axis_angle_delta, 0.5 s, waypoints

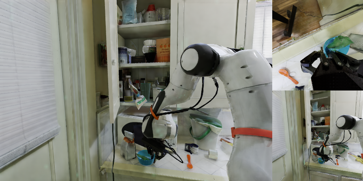R 534 -65 35, 19 7 -98, 91 36 20, 18. Camera -71 434 560, 85 -52 -10, -53 -85 -1

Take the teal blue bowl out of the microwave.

position: -0.7 0.2 1.4; rotation: 0.43 0.22 0.88 0.2; gripper: 0.0
